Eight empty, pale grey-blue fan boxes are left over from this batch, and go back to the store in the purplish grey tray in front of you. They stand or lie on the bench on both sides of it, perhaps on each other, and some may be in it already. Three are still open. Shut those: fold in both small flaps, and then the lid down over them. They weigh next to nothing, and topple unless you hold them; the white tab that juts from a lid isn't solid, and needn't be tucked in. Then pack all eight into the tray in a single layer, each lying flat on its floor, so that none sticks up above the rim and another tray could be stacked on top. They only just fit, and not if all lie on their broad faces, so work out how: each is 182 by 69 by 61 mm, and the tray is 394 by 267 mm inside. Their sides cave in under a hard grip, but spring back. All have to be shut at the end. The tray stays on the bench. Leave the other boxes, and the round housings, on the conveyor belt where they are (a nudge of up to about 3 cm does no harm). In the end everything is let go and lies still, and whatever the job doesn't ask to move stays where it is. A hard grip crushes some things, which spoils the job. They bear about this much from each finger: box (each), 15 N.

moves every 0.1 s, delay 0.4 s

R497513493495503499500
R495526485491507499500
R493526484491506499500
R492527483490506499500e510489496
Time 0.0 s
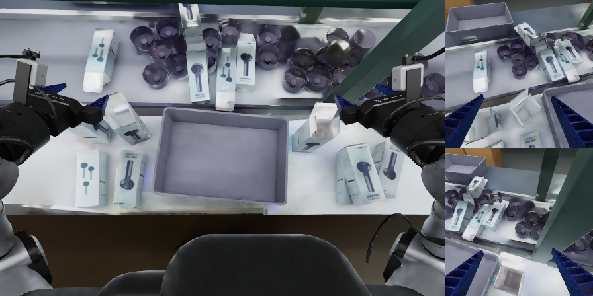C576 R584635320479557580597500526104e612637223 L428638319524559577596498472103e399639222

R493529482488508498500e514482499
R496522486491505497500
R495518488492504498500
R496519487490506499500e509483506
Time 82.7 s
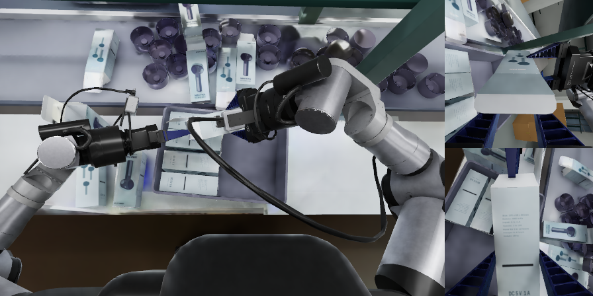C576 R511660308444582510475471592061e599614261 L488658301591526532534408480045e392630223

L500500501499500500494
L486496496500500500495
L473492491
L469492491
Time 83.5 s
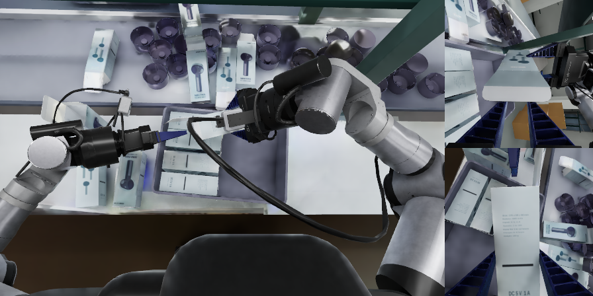C576 R511660308444582510475471592061e599613261 L482656299591526532534408480031e391628220

L495492530
L498491531
L513502514
L527510499
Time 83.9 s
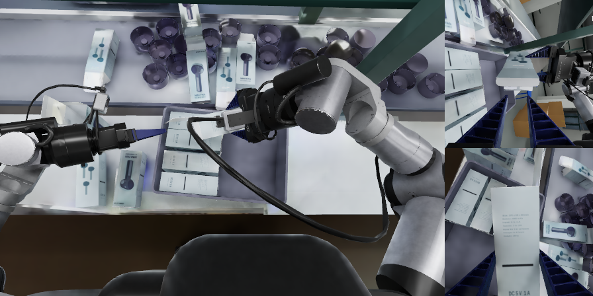C576 R511660308444582510475471592061e599613261 L471652301591526532534408480031e389626218

L523509493
L515507484
L515510475
L511509479
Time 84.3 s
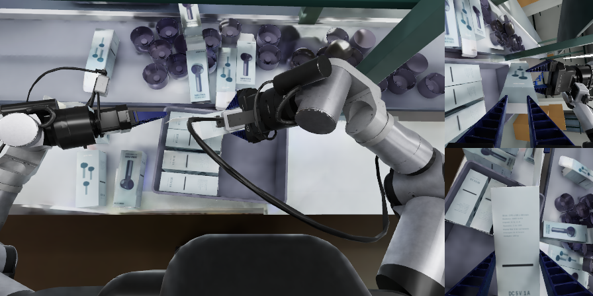C576 R511660308444582510475471592061e599613261 L474651309591527533534408480031e392627225

L515509484
L521511486
L517507488
L511503496e505508499
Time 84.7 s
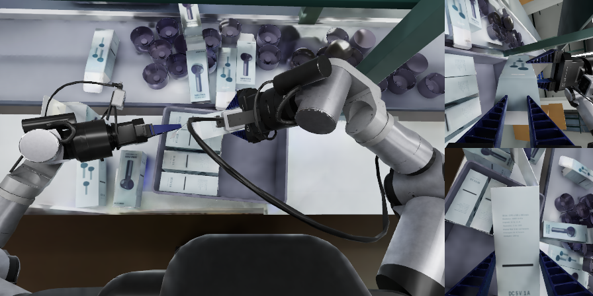C576 R511660308444582510475471592061e599613261 L481655302591526533534408480031e392629222

Re502495500 L511503502e506508503
Re502495500 L508501501
L503500500
L494498498
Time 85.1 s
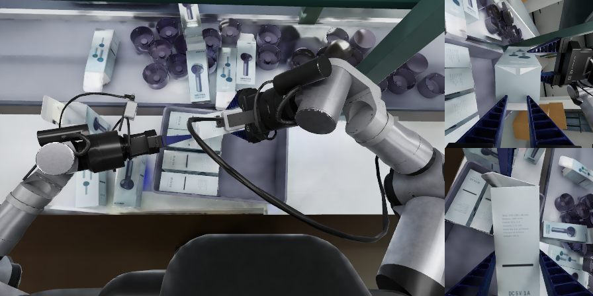C576 R511660308444582510475471592061e599613261 L487659298591527532534408480031e392631220

L489496496
L487496495
L490497496
L492498497
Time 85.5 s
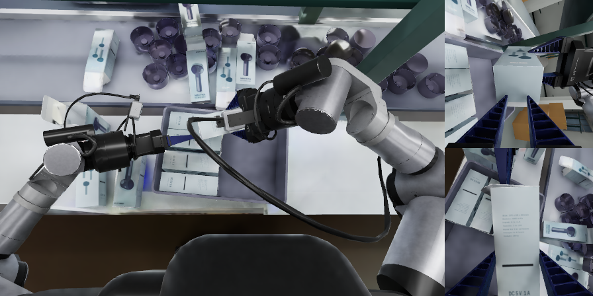C576 R511660308444582510475471592061e600612261 L489659298591526532534408480031e393633220

L493498497
L494498498
L495498498
L495498498
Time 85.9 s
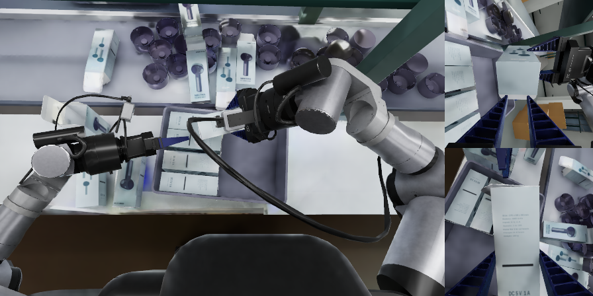C576 R511660308444582510475471592061e600612261 L485658296591526532534408480031e392631217

L495498498
L496498498
L498499499
hold
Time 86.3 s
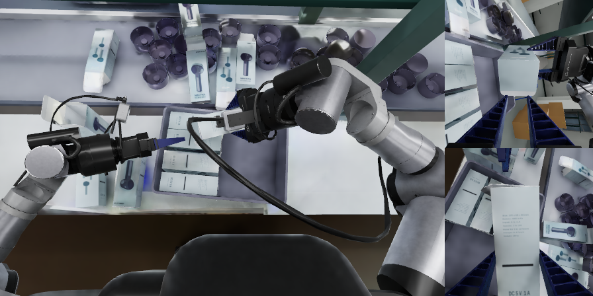C576 R511660308444582510475471592061e600611261 L482657296591526532534408480031e391631216

hold
hold
R511510503496505495500 L492511500498501507540
R523520507492510491500 L483523502496501514540
